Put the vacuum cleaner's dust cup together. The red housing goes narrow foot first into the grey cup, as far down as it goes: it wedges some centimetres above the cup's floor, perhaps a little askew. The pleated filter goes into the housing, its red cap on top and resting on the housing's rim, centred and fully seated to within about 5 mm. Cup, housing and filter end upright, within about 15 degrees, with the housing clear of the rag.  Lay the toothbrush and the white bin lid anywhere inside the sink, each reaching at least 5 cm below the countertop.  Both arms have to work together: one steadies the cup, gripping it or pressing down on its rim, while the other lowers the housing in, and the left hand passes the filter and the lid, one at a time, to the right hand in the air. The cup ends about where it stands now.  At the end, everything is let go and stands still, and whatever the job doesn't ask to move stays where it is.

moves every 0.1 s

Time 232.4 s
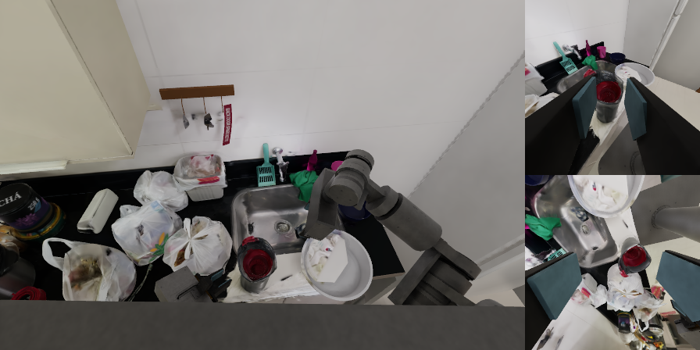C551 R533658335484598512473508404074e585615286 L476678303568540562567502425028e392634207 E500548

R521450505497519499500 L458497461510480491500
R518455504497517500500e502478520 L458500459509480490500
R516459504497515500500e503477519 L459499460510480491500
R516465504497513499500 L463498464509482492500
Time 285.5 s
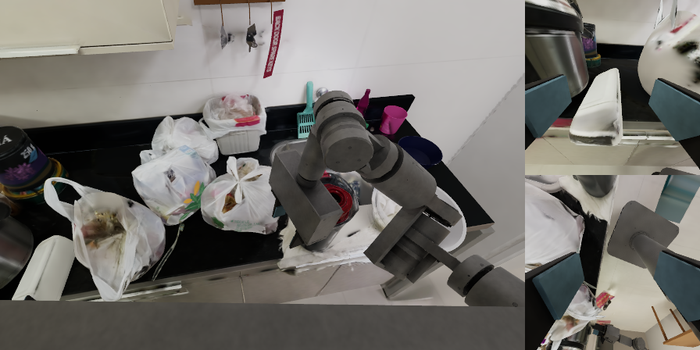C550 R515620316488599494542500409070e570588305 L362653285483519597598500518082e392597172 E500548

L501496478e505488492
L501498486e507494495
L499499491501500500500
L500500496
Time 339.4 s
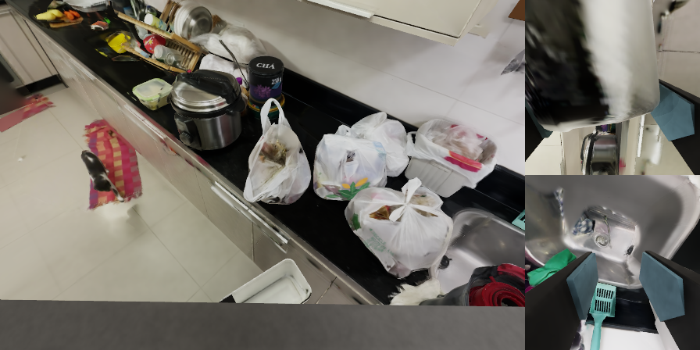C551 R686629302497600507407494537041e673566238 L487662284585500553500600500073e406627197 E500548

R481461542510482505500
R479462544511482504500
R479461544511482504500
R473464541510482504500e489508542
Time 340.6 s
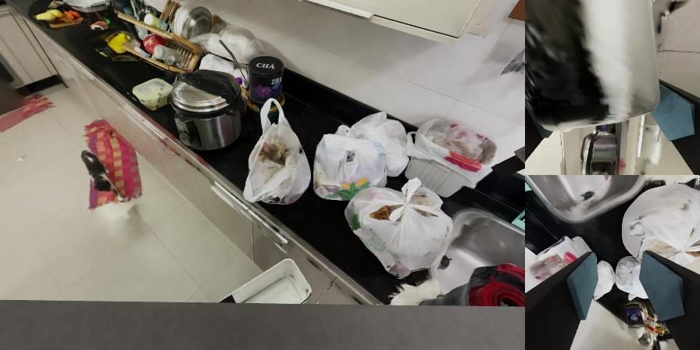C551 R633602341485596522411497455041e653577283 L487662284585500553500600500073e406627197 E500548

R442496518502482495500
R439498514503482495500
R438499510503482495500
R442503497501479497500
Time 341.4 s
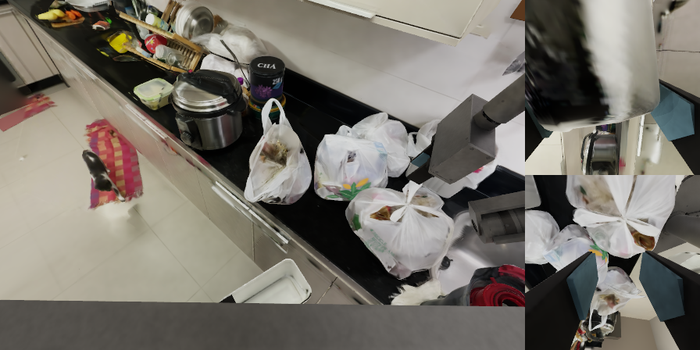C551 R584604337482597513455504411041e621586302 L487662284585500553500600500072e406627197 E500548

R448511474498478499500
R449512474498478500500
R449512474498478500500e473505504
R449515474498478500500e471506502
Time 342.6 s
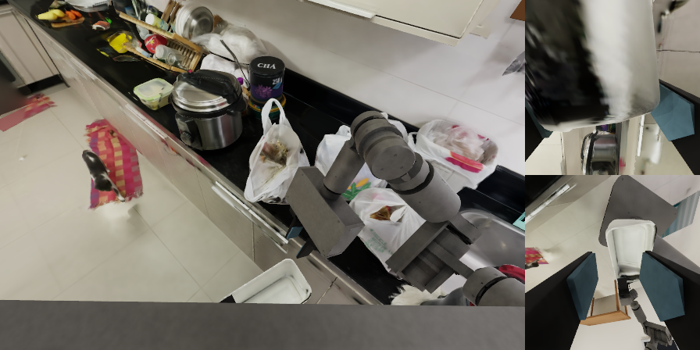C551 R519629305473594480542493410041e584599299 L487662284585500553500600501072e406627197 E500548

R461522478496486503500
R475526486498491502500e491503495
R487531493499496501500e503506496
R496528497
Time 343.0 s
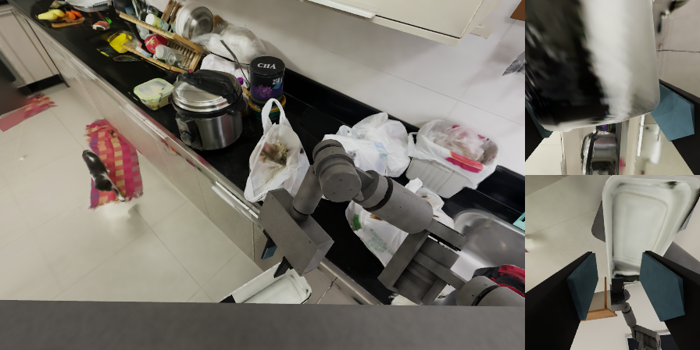C551 R509640299473593474553492416041e579601296 L487662284585500553500600501072e406627197 E500548

R500523498
R501516500
R501509500
R500504499e505497504
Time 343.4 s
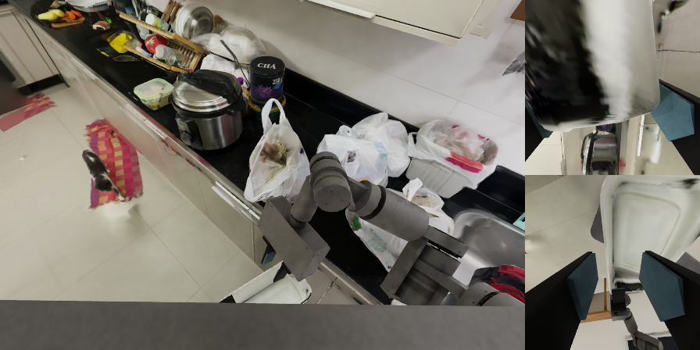C551 R509646299473593473553491416041e580603295 L487662284585500553500600501072e406627197 E500548

Re505496505
R501501501
hold
hold
R498504502
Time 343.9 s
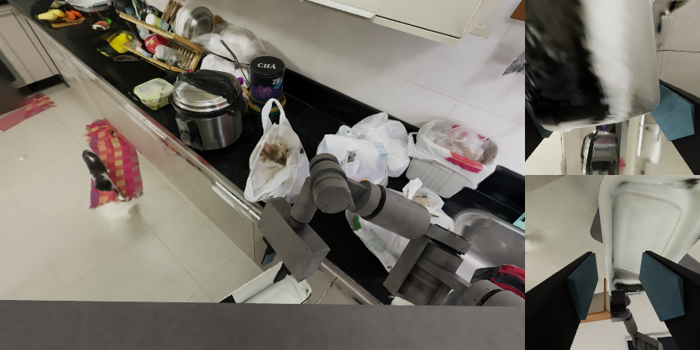C551 R509647299473593473553491416041e581603295 L487662284585500553500600501072e406627197 E500548

R496508504
R494517502
R491525500500501501500
R492524497e501503498
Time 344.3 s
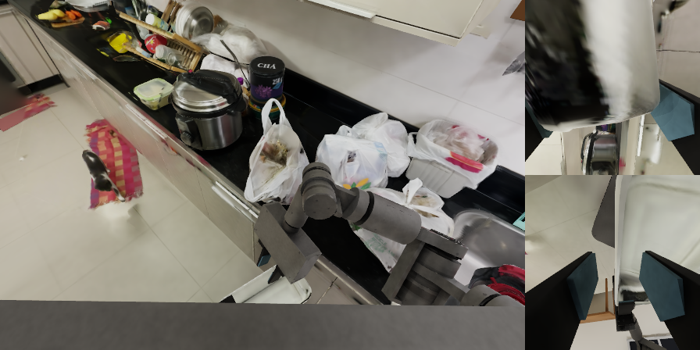C551 R505654300472592474553492415041e580604294 L487662284585500553500600501072e406627197 E500548

R495520494e502501500
R499514497
R498508498
R499504499
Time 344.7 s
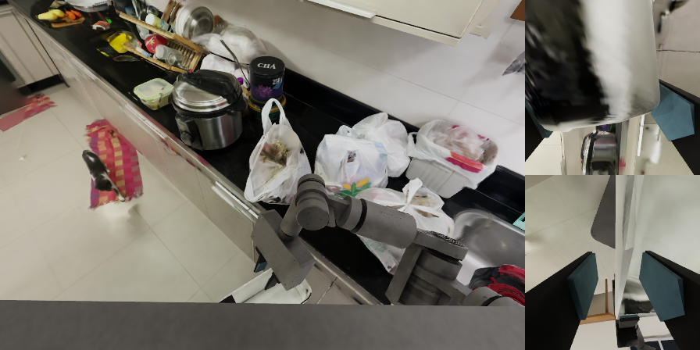C551 R504659299472592474552492415041e581605293 L487662284585500553500600501072e406627197 E500548

hold
hold
hold
R500500500500500500492
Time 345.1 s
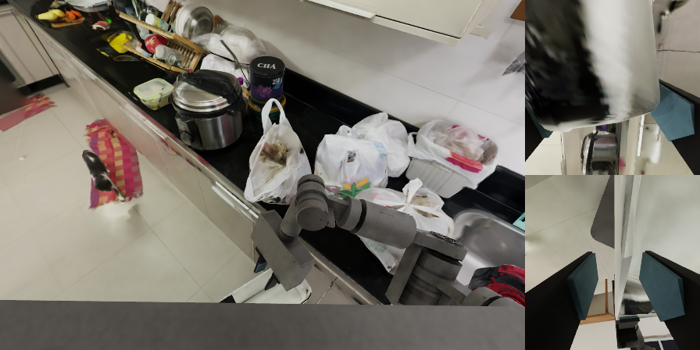C551 R504659299472592474552491415038e581605293 L487662284585500553500600501072e406627197 E500548

R500500500500500500492
R500501500500500500483
R500501500500500500483
R500500500500500500484
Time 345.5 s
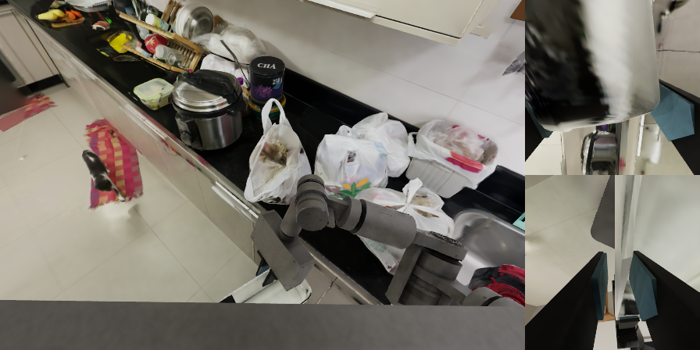C551 R504660299472592474552492415017e581605293 L487662284585500553500600501072e406627197 E500548

R500500500500500500487
R500500500500500500490
R500500500500500500493
hold
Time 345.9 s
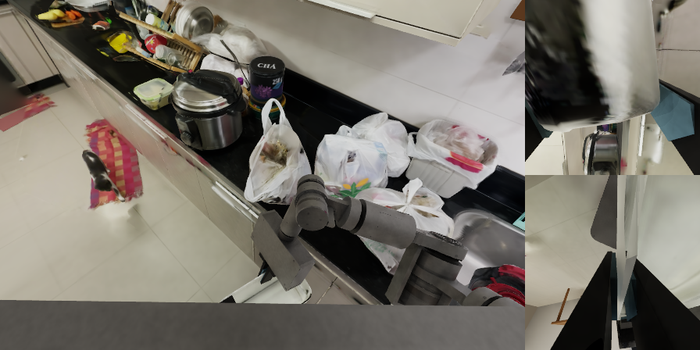C551 R504660299472592474551491415005e581605293 L487662284585500553499600502072e406627197 E500548

hold
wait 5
L500500500499500500514
L500500500499500500511
hold
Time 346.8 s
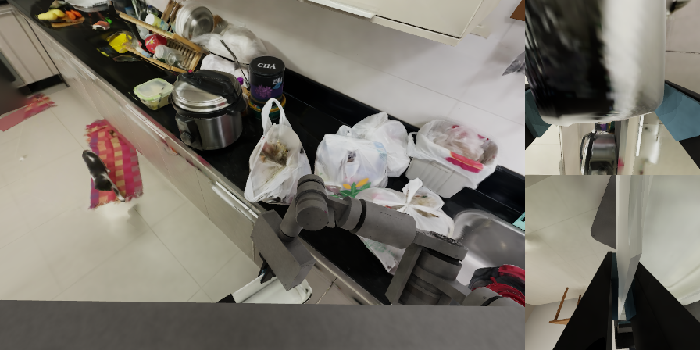C551 R504660299472592474553492416004e581605293 L487662284585500553501600499082e406627197 E500548

hold
hold
hold
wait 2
L497500498
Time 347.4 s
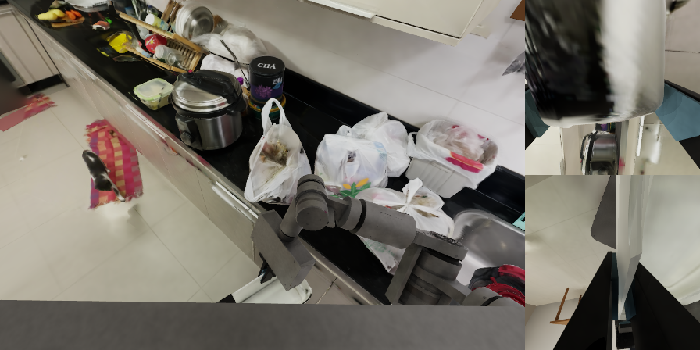C551 R504660299472592474553492415004e581605293 L487662284585500553500600500082e405626197 E500548

L493500496
L485501490
L479501486
Re502494505 L473502482
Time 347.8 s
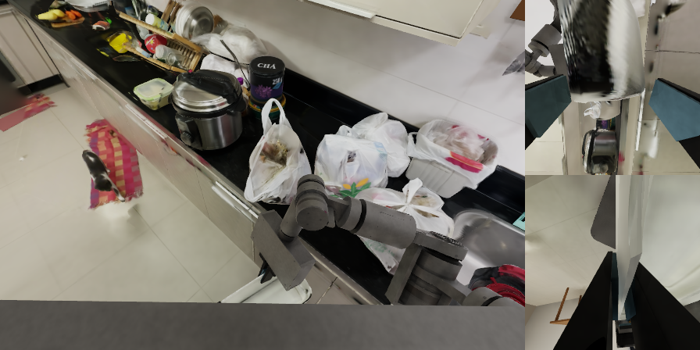C551 R504660299472592473553492415004e581605293 L480662279585500553500600500082e401624193 E500548

Re503494506 L469502480
L472502482
L476501484
L481501487
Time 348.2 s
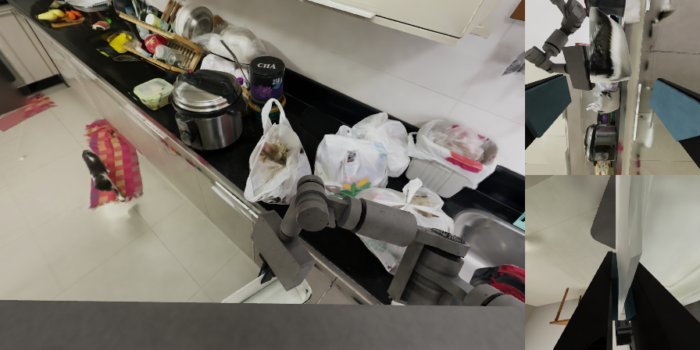C551 R504660299472592474553492415004e581604294 L468662272585500553500600500082e395620188 E500548

L484501490
R500496502 L490501493
R500492504 L494501496
R498480506e498484511 L497501498
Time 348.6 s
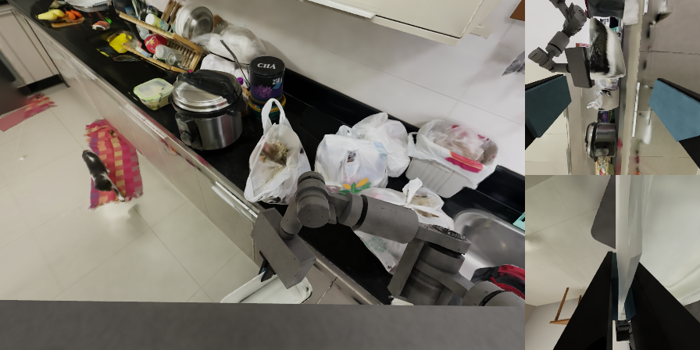C551 R504657300472592473553491415004e581601296 L464662270585500553500600500082e392618187 E500548

R497469506e496479514
R497457508
R495448508
R502448513502504500497
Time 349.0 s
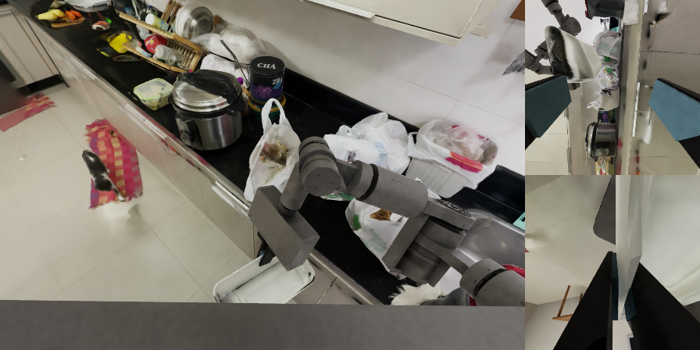C551 R503637303472593474551491415004e580591302 L464662270585500553500600500082e392618187 E500548

R511451518504508500497
R523461523507517500497
R531470526510525500497e526503503
R537474528511526500497e524508500
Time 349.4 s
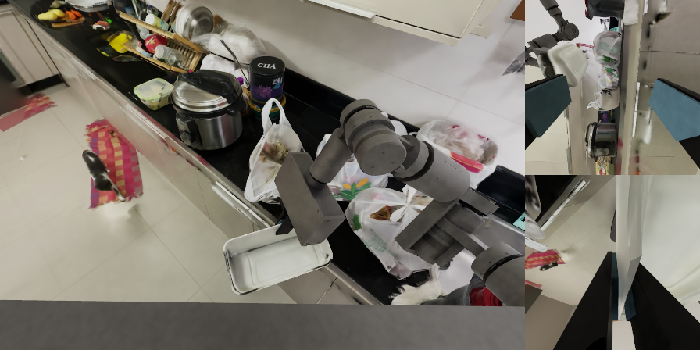C551 R514621314468595495524502403004e588586306 L464662270585500553500600500082e392618187 E500548

R538475527510526501497
R540476528510526500497
R540476529511526500497
R540476528511526500497e505504499
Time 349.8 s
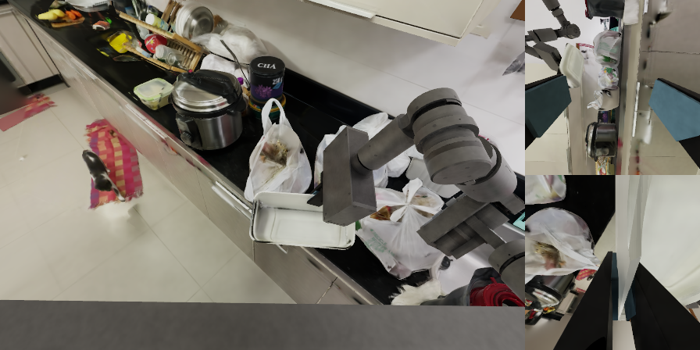C551 R530611324471594519488516402004e597585307 L464662270585500553500600500082e392618187 E500548

R540477527510526500497e498506498
R540479522506525503497
R545481522503524506497
R550484521498524510497e521506497
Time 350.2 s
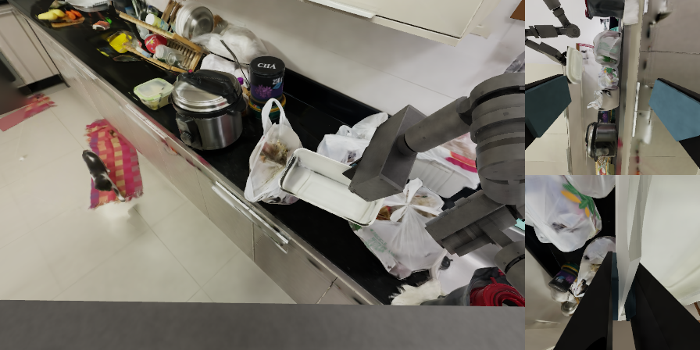C551 R552601336479590539445522419004e603587306 L464662270585500553500600500082e392618187 E500548

R552486518495524512497e523508495
R552488517495524513497
R554488518495524513497
R554487517495524513497
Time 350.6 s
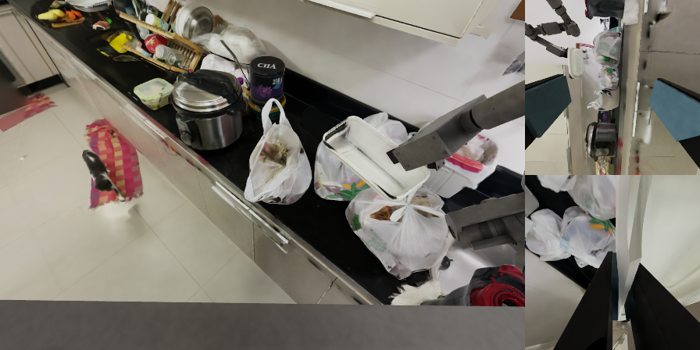C551 R576595344476588540417503445004e615588303 L464662270585500553500600500082e392618187 E500548

R554487517495524513497
R554487517495524513497
R554487517496524513497
R555490510496525511497e535492487
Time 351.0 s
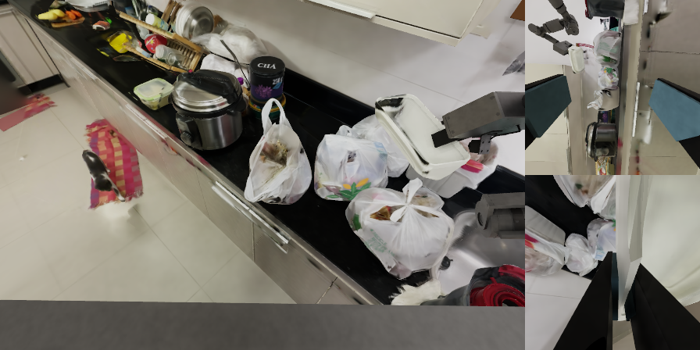C551 R600590350475587543404482480004e627586300 L464662270585500553500600500082e392618187 E500548

R557493502496525510497e537492485
R558496492497523506497
R556498483497523504497
R555500481497523503497
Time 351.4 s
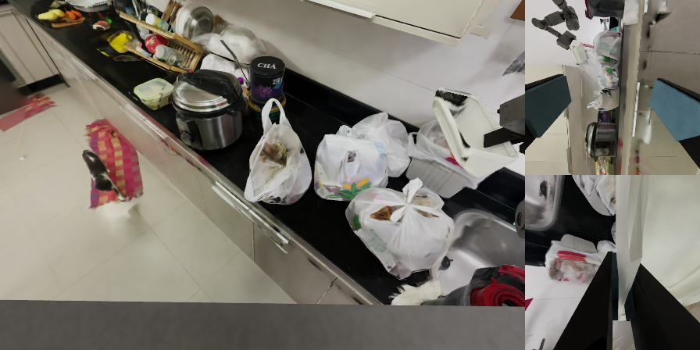C551 R625589346483587546405472517004e641584292 L464662270585500553500600500082e392618187 E500548

R555501480497522503497e535496472
R554500479497522503497e538494468
R557501478497523503497
R555502478497522503497
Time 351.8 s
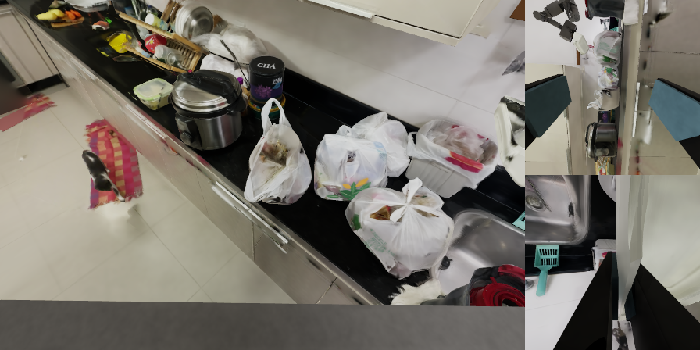C551 R649589336495589546419470550004e654583280 L464662270585500553500600500082e392618187 E500548

R554503477497522503497
R548514475495516502497e525498464
R543524471492509500497e524500459
R536535467489501498497
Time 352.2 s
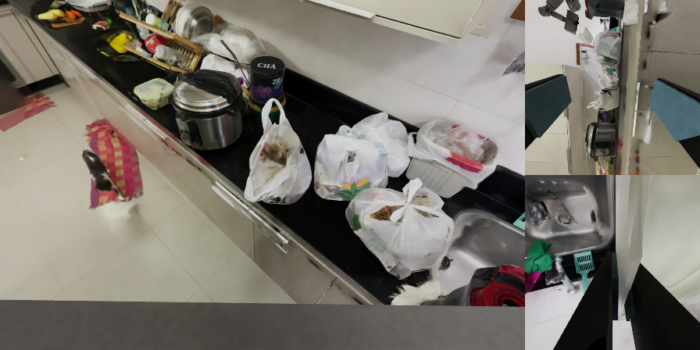C551 R667595326502592539432473568004e662583268 L464662270585500553500600500082e392618187 E500548

R527542469489494498497
R524545468488494498497
R523545468488494497497
R521541471489494498497
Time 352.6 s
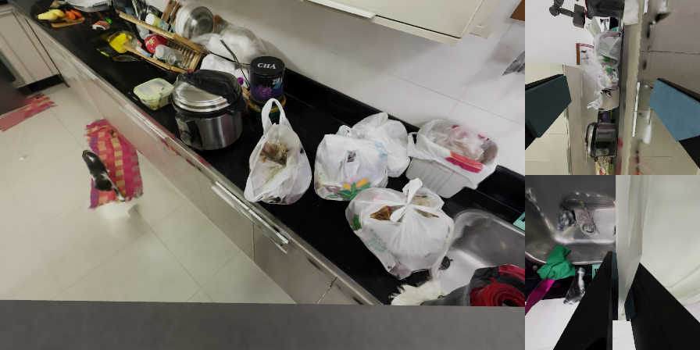C551 R680616311502598521424488563004e666588252 L464662270585500553500600500082e392618187 E500548

R519538472490494498497e506502472
R516532477492495498497e505500476
R515528479492496499497
R511522485494497499497
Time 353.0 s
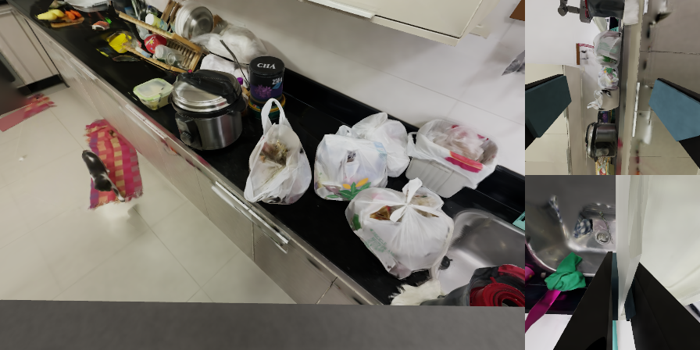C551 R686629301503600509419497559004e667589243 L464662270585500553500600500082e392618187 E500548

R508517488496498499497
R505511492497498499497
R503507495
R501504499
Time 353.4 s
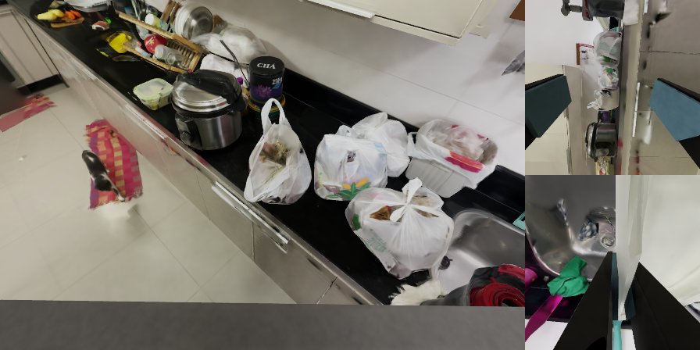C551 R688634297504600505418501557004e667590241 L464662270585500553500600500082e392618187 E500548

R500501500
hold
hold
Re506488494
Re511475487
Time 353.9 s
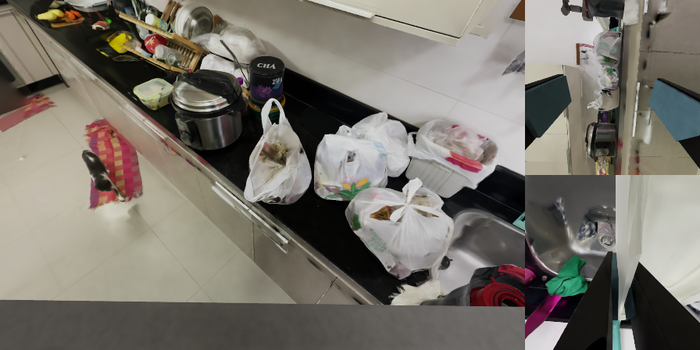C551 R688634298504600506418500557004e669586239 L464662270585500553500600500082e392618187 E500548

R502500499e511471487
Re510468488
R500500498e510462487
R499502497e509457487
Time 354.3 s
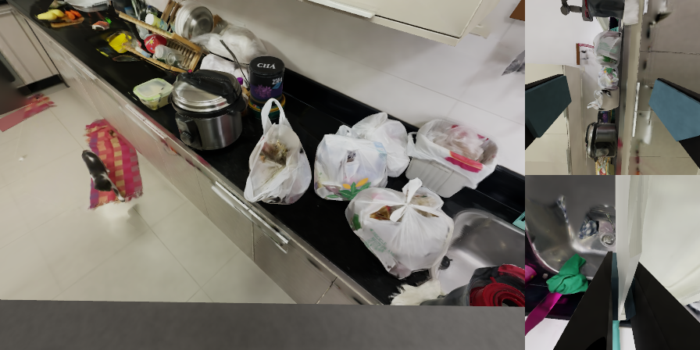C551 R689633299505600506417501555004e672576235 L464662270585500553500600500082e392618187 E500548

R501502496e508454489
R501503494e505463492
R500504494499503502497
R500505494499502502497
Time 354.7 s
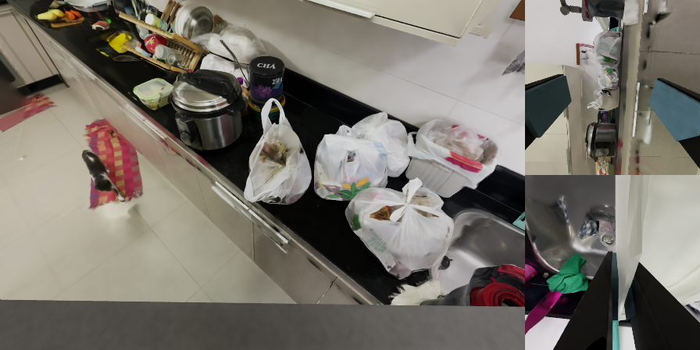C551 R689633298505600505417501555004e673569234 L464662270585500553500600500082e392618187 E500548

R500504496e502482494
R500503496e501485496
R501505495
R500504497
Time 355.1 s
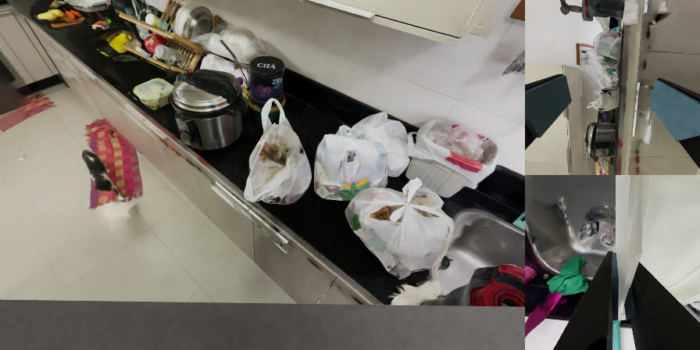C551 R689633298505600505417501556004e674566233 L464662270585500553500600500082e392618187 E500548

R500502498
R500502499
hold
hold
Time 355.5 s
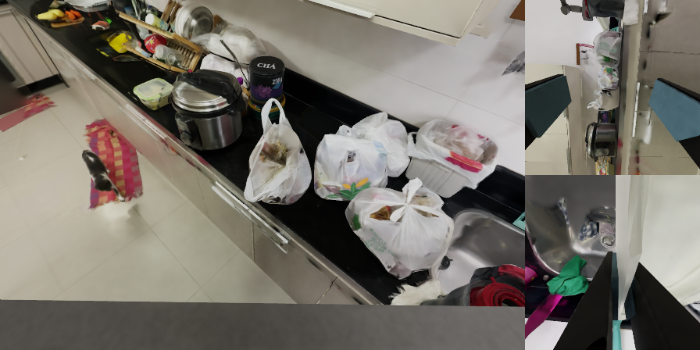C551 R689634298504600505417501556004e674565233 L464662270585500553500600500082e392618187 E500548

hold
hold
R500505499501501500497
R500509498501503499497
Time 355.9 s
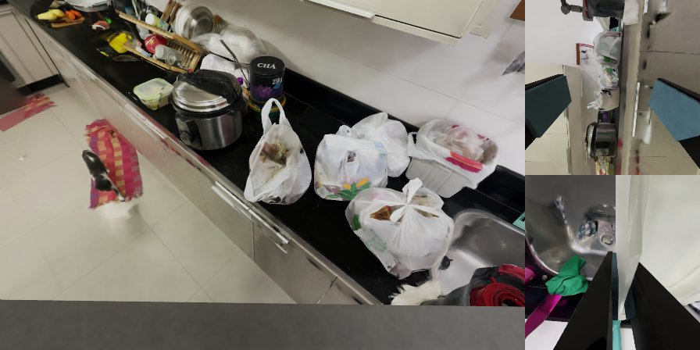C551 R689634298504600506418500557004e674564232 L464662270585500553500600500082e392618187 E500548

R502520495501505498497
R502530495503507497497
R503541491504509496497
R504550489504511495497
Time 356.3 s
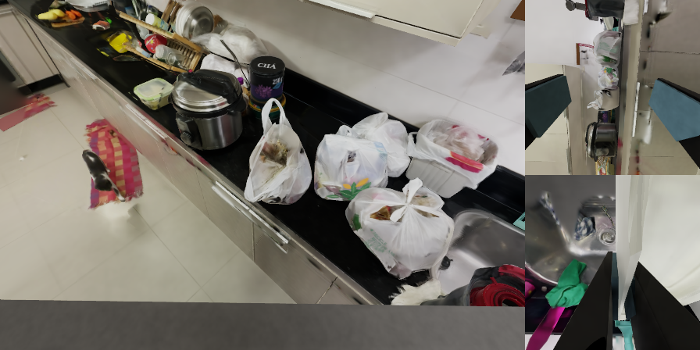C551 R690649297511599513426500568004e674560228 L464662270585500553500600500082e392618187 E500548

R504555486503512494497
R503556487504512494497
R501557489504513497497
R499558491502513498497
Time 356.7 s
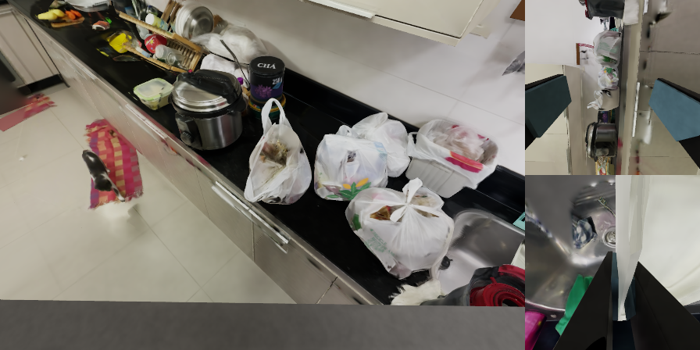C551 R692673293522596516442500581004e673566230 L464662270585500553500600500082e392618187 E500548

R498557494501514500497
R496556497501515502497
R496550497500513501497
R496546498500511502497
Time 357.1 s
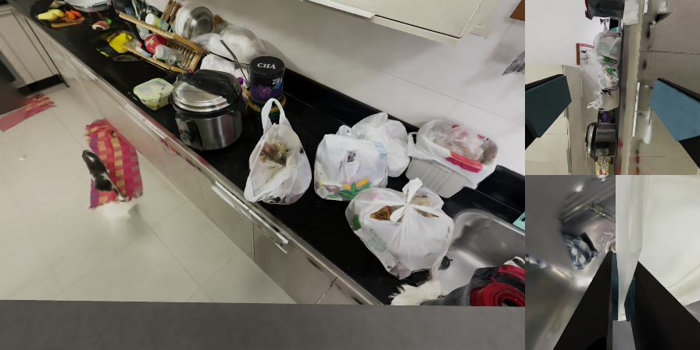C551 R691693291524596513458499591004e670581235 L464662270585500553500600500082e392618187 E500548

R497539499500508502497
R497534500500504500497
R497527500
R497521499
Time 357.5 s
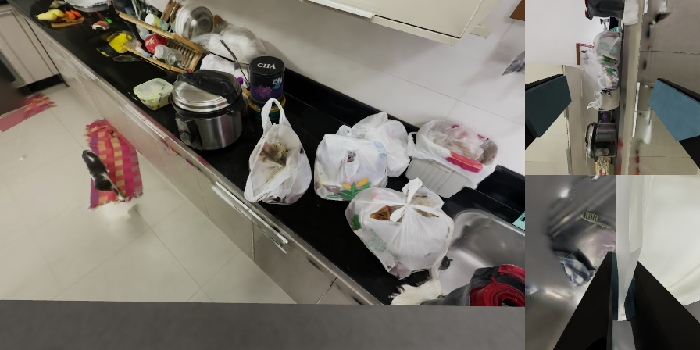C551 R691709291524596511466498594004e664594239 L464662270585500553500600500082e392618187 E500548

R498514500
R499509500
R500504500
hold
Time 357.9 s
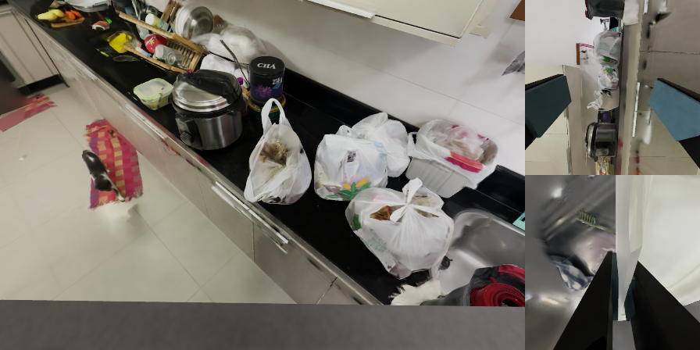C551 R690712291524596511466498594004e662596240 L464662270585500553500600500082e392618187 E500548

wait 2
R499502500
R500503500
R500503500
R500502500
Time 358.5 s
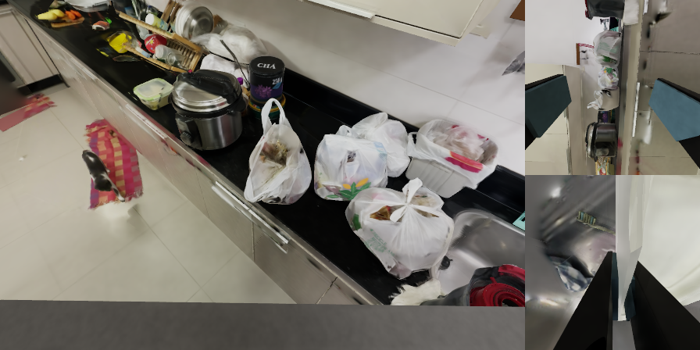C551 R690713291524596511466498594004e662597241 L464662270585500553500600500082e392618187 E500548

R500502500
R499503500
R499503500
R500503500
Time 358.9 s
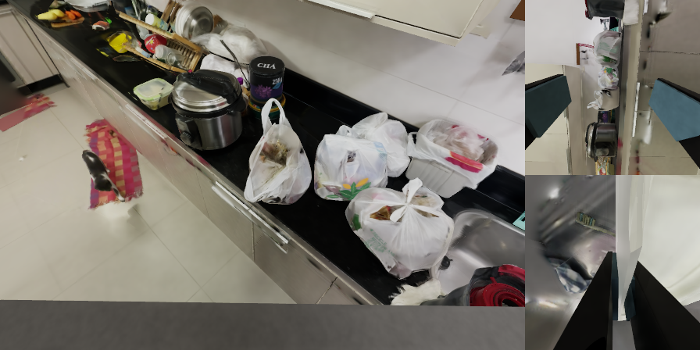C551 R690714291524597511466498594004e661598241 L464662270585500553500600500082e392618187 E500548

R500503500
R500503501
R500503500
R500503500
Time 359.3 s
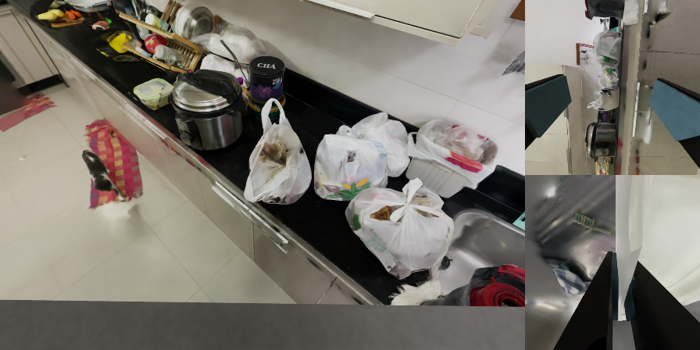C551 R690715291524596511466498594004e660599242 L464662270585500553500600500082e392618187 E500548

R500503500
R500502500
R500502500
R500503500
